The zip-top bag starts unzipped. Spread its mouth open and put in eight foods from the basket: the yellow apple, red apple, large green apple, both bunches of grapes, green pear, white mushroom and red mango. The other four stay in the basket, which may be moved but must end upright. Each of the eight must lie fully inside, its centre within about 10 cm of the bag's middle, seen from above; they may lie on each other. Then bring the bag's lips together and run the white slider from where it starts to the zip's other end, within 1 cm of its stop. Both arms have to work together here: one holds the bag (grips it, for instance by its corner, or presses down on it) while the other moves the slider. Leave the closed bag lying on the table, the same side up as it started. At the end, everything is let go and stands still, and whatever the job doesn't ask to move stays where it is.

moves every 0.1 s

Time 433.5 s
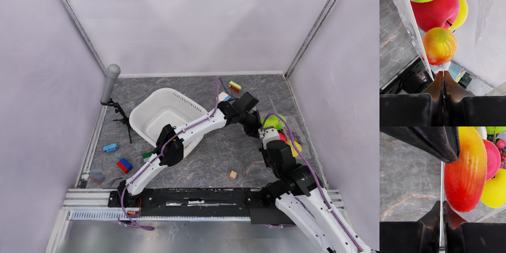C560 R579683323511565575593467515003 L577673335579560490561421505000

L505495499
L505500499
L504507500
L502512500
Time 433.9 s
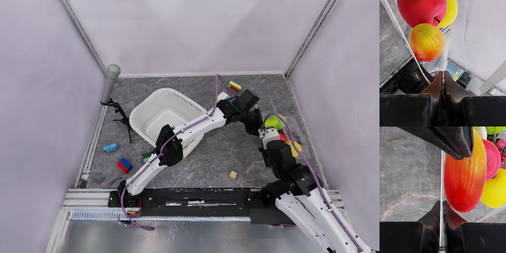C560 R579683323511565575593467515003 L578669335581558491559419503000

L502512501
L502512501
L502511501
L501510501
L500505501
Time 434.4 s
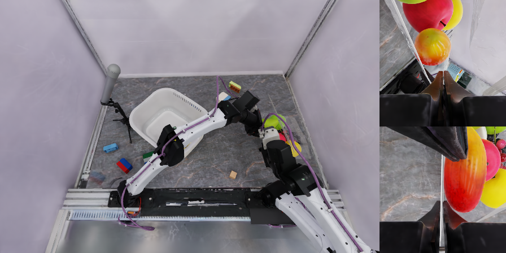C560 R579683323511565575593467515003 L578672335580559490560420504000

hold
hold
hold
L493491506507500496500
L486483512514501493500
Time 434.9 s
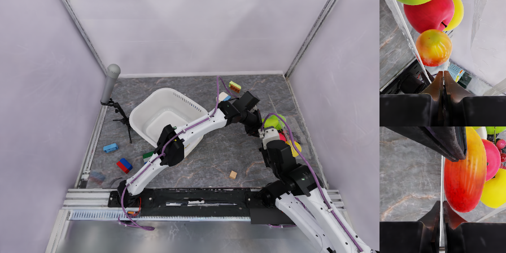C560 R579683323511565575593467515003 L578674335580560490560420503000

L479475517520503490500
L477456522526503485500
L478444530531504482534
L478445531532504483534
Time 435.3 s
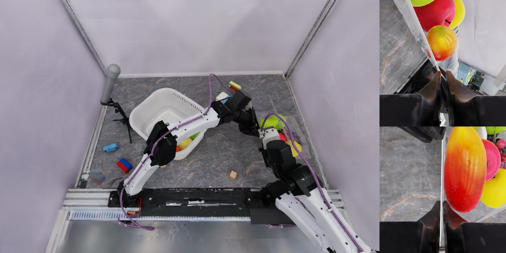C560 R579683323511565575593467515003 L571670339583555496554417488018

R495504500501500493499 L481455529532507488528
R490509499502500486499 L483469526531509495500
R488513499503501483499 L483478524530511499500
R492511501506504485499 L483478523530511502500
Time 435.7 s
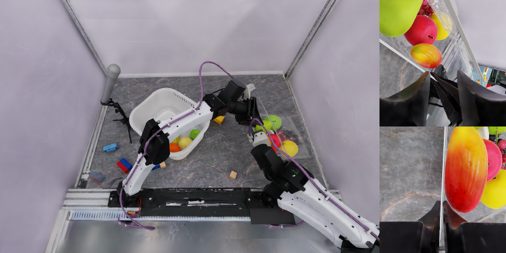C560 R575687322515565575588456521003 L567660346587549502546420461033

R497508502507506488498 L482482524529512503500
R499507502508506488499 L481493524527511506500
R499507503508505488499 L481503524526511508500
R499507503509504487499 L480509524525511510500
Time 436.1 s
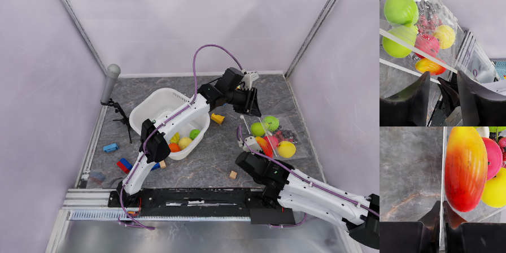C560 R572693321523562575582446519003 L564653352588548506540434437033

R499506504509504488499 L484510521525511509500
R498505505510503488499 L487508519526511507500
R498505506510503488499 L491510516526510505500
R496505506511502489499 L494510514527510503500
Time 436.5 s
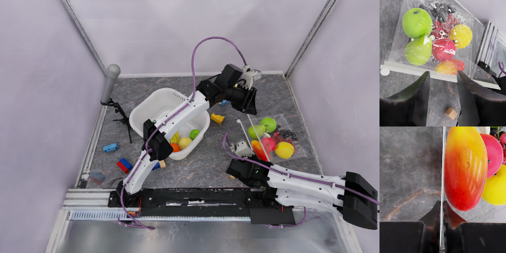C560 R571699319533559574573435519002 L561654356586550507535452420033

R496503508512501490499 L497509514526509501500
R495500509513500492499 L498505513524508500500
R495497510513500494499 L499490512524507497500
R495496510511500496499 L500477510520505494500
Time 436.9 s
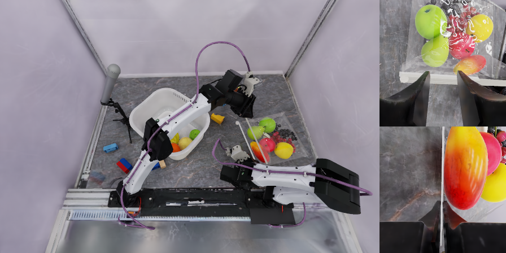C560 R571702319540551576566426515002 L561662359585553508529467410033

R495494510509499499499 L500476509522506494500
R495493509507499501499 L500478509524507494500
R494493508506498501499 L500480507520506495500
R494493508506498501499 L500481508522507495500
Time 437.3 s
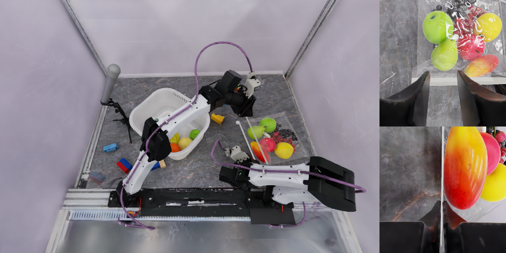C560 R572702319541550576565425514002 L562662361586549510522480404033

R494493508506498501499 L501480509525508494500
R494494508506498501499 L500482507521506495500
R494494508506498501499 L499481504516504495500
R494494507506499501499 L499476503511502495500
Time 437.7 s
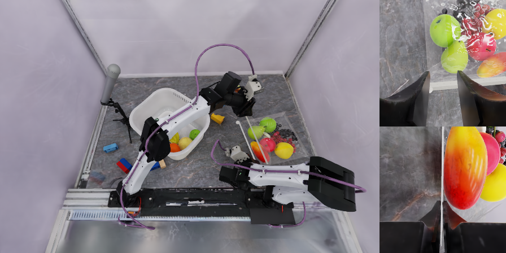C560 R571702319541550577565425514002 L563663363588547511516493401033

R495494507505499501499 L497477502508500495500
R495494507505499501499 L497478501506500496500
R496495506504499500499 L496479500505500496500
R497495504503499500499 L497480500505500497500
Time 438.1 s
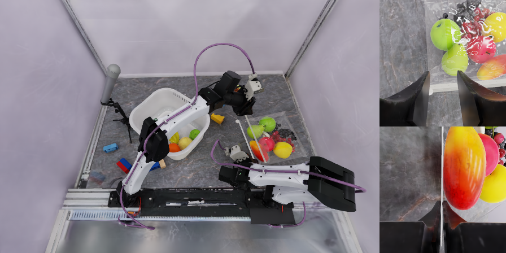C560 R570701321540548578566426512002 L562660363589544512515497401033

R499496502 L498486500503499498500
R501496501 L499495501
R501496501 L500505501
R501496500 L500510501
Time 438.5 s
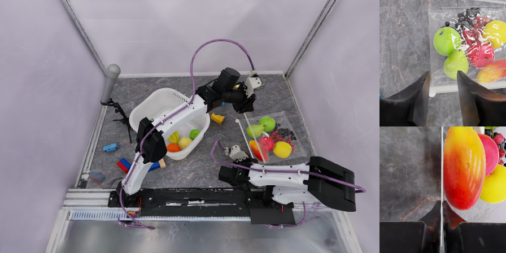C560 R570701321539547579567426511002 L562654363590541514515500401033

R501497500 L500510500
R501497500 L500510500
R501497500 L500509500
R501497500 L501508500
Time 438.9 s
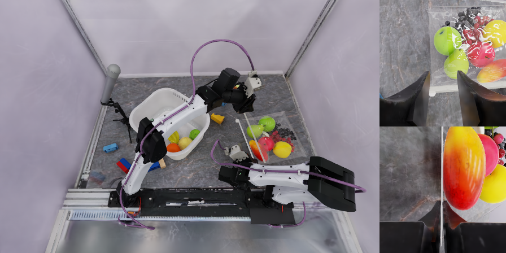C560 R570701321539547579567426511002 L562655364590541514516500401033

R501497500 L501508500
R501497500 L500508500
R501497500 L500508500
R501497500 L500507500
R502498500 L501507499
R502498500 L501506500
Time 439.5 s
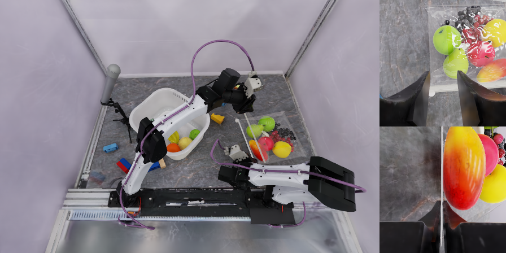C560 R569701321539547579567427511002 L562656363590542514516499401033

R502499500 L501504500
R502499500
R502499500 L500496500
R502499500 L500494500
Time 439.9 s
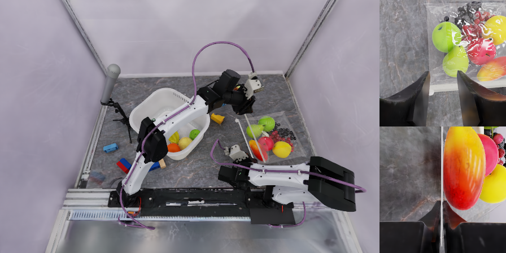C560 R569701321539547579567427511002 L562658363589544513516499401033

R502499500 L500494500
L500494500
L500495500
L500495500
L500495500
L501495500
R500496501500500499514 L501495500
R498493502500500499506 L501495500
R497490504499500499505 L500495500
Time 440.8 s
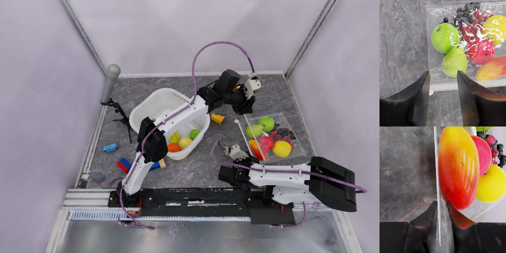C560 R570699322539545580566425510008 L562658363589544513516499401033

R495490504 L500495500
R497491505497500501505 L500495500
R498492505497501501505 L500496500
R499496505496501501509 L500495500
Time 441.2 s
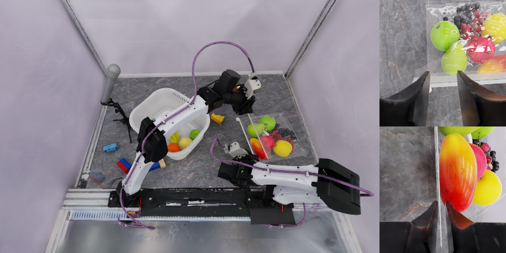C560 R568695324538544581566425510011 L562658363589544513516498401033

R498500505496501501506 L500495500
R498504505496501501508 L500496500
R498506505497501502500 L500496500
R498508506497501503507 L500496500
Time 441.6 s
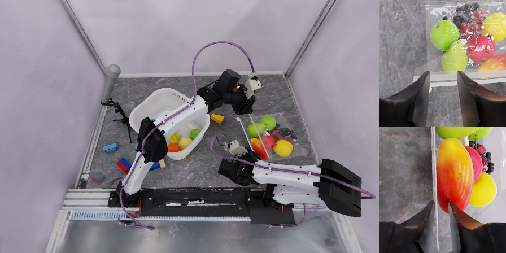C560 R569694325540544580563423510019 L562658363589544513516498401033

R499510506498501504505 L500496500
R500511506498500504505 L500496500
R501513505497500503500 L500497500
R503515505497500502500 L500497500
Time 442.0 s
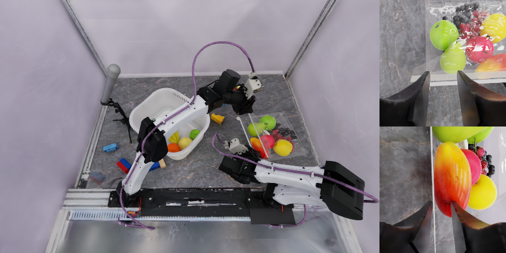C560 R570694327540544581564424510025 L562658364589543513516499401033

R503515505497500502500 L500497500
R502514503497500503500 L500497499
R500512502497500504500 L500497499
R498511501497500504500 L500497500
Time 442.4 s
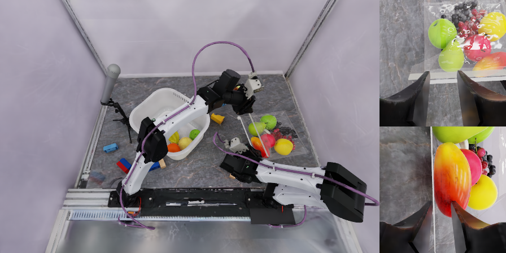C560 R571695328540543581564423510025 L562658364589543513516499401033

R498512499497500504500 L500497500
R499512499497500503500 L500497500
R499512498497500503500 L500497499
R499511498496500503500 L500498500
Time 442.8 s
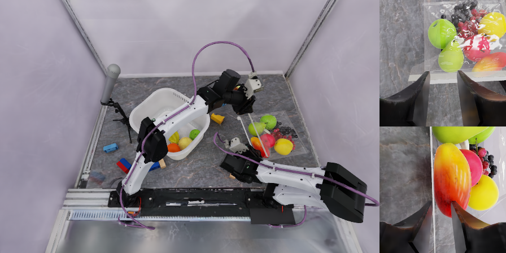C560 R571696329540543581564424509025 L562658364589543513516499401033

R498509498496500503500 L500498500
R498508498497500502500
R498506498497500502500
R499504498
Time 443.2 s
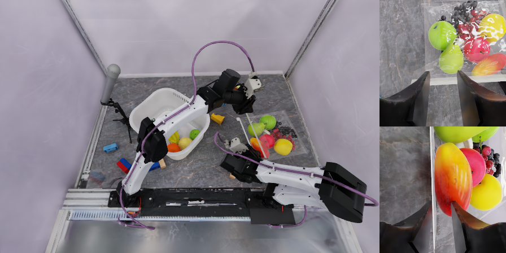C560 R570697328539546580565425511025 L562657364589543514516499401033

R500502499
hold
hold
hold
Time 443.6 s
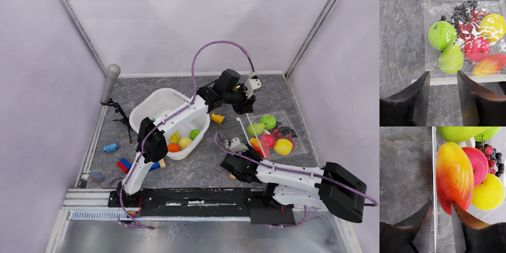C560 R570698328539547579566426512025 L562657364589543514516499401033

hold
hold
hold
R494493492 L500515501500499501500
R489487485 L500530502500498501500
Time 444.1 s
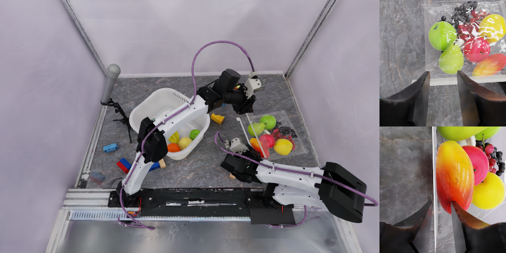C560 R571698328539547579566426512025 L562657364589543514516499401033

R487484482 L499538503500497502500
R476481482 L498552504498495505500
R472481480502502500500 L499557506499495505500
R472483482502503500500 L499552505499495505500
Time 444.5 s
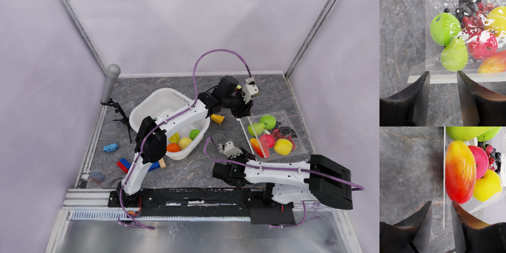C560 R561694322537547580565426514025 L561666365588544516518499402033

R476475485501502502476 L497556503498496509500
R482465488500502505476 L496557501497497513500
R487466492499500504485 L496554500497498513500
R494460495498498505500 L497553498496499512500
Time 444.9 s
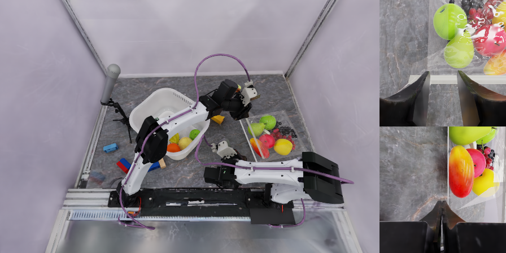C560 R554687320535549580569429513000 L561671365587546519522500402033

R503456497497496505500 L497551497496500511500
R505448498496494506500 L497546497496500510500
R505457499496495503500 L497543497497500510500
R512461503494493503500 L497543497497501509500
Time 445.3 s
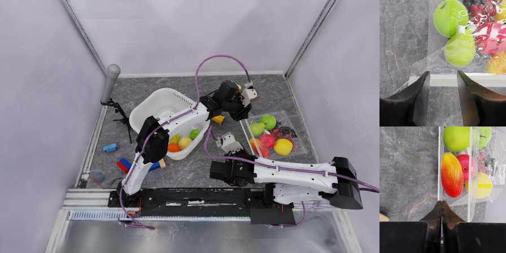C560 R553675320526554580576437518000 L561672366586547520522500402033

R518464507492491503500 L497543497497501509500
R516470506494492504500 L497540497497501509500
R515474510494488510500 L496532497497500507500
R515484514492484512500 L497518497498500504500
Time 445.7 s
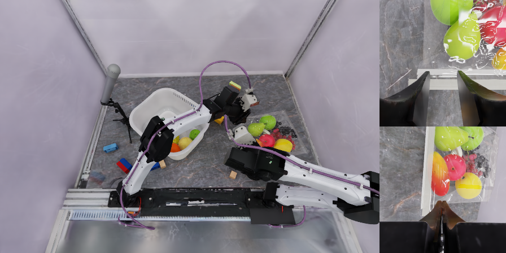C560 R562667322519561577579444524000 L560683365582554518522499402033

R521492520490482515500 L498505498
R523495523491478517500
R515498525491472517500 L500497500
R506498529492467518500 L500496500
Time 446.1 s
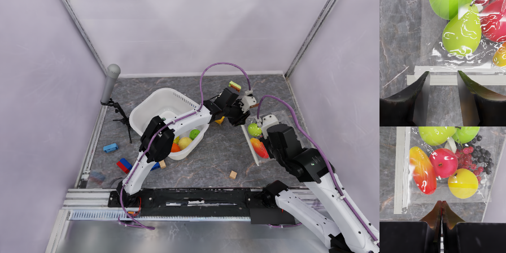C560 R578666326508571570589463527000 L560684365581556517522499402033

R500501535493463519500 L500495501
R498499539496461522500 L501494501
R488491535502465518500 L501492501
R490489538507469517500 L502492501
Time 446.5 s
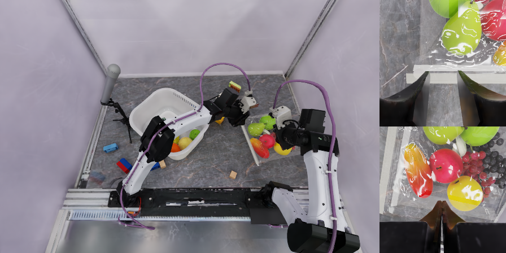C560 R585672332486580558589484543000 L560685364581556517522498402033

R493492538508473515500 L502492501
R502491539508479514500 L501492501
R509497542506483514500 L501493501
R510503542505483514500 L501493501
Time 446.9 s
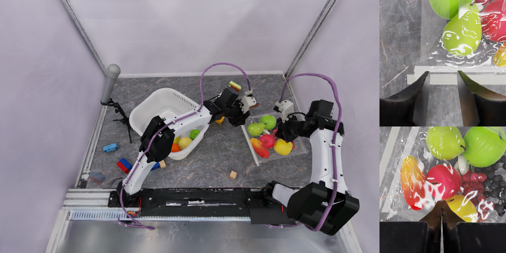C560 R588676342464578551581500558000 L560685365581555517522499402033

R505498535507486511500 L501494500
R500497526509489507500 L500495500
R494499517510492504500 L500495500
R493503513510493503500 L500495500
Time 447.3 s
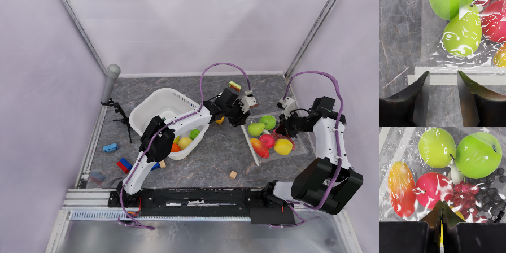C560 R591679347456576549577503564000 L560685365582555518522499402033

R493511511508495503500 L500495500
R493517508506496503500 L502504501499500503500
R493518508506497503500 L505513501499500506500
R494514507504497503500 L506519501498500508500
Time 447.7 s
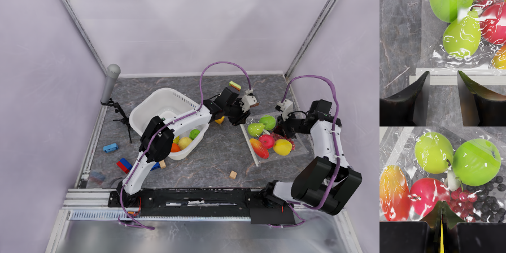C560 R590682349455573551576501565000 L560683365582555518522499402033

R495512503502497502500 L508528502498500510500
R496512500499498502500 L505542500496500512500
R496512499498498502500 L501547498496500513500
R496512498498498502500 L498545498496500512500
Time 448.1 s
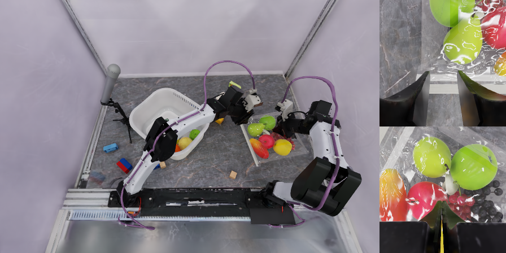C560 R590682350454570554575499566000 L563685365579558517522499402033

R497512498497498502500 L499537499497500511500
R497511497497499502500 L502531501498500509500
R497511496496499502500 L503531501498500509500
R497511495496499501500 L501535499497500510500
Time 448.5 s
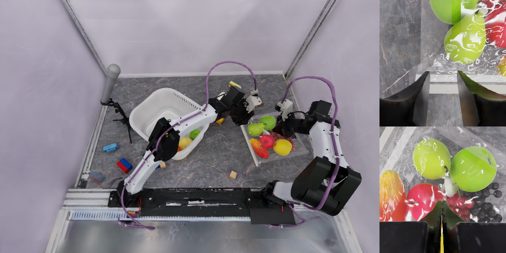C560 R590683351453570554575498566000 L564687366578561517522500402033

R497511495496499501500 L500536498497501510500
R497511495496499501500 L498534498497501509500
R498511495496500501500 L497531498498501508500
R497511495496499501500 L497528498498500507500
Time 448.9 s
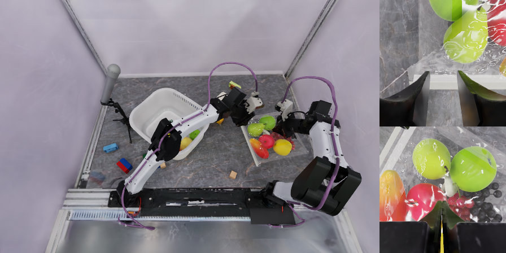C560 R590683351453570554575498566000 L564689366576563516522499402033

R497511495496499501500 L498526499498500506500
R497511495496499501500 L499526499498500506500
R497511495496499501500 L499525499498500506500
R497511495496500501500 L499519498499500505500
